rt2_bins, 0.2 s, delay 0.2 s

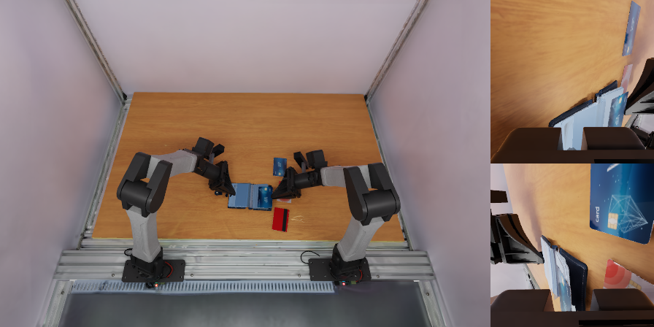R 251 -105 28, 5 86 -51, -7 -51 -86, 8. L 271 51 18, -8 -74 -67, -4 -67 75, 0. Camera -141 14 947, 50 -1 -86, -1 -100 1

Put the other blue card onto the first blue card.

0 128 128 128 128 127 128 219 128 128 128 128 128 128 255
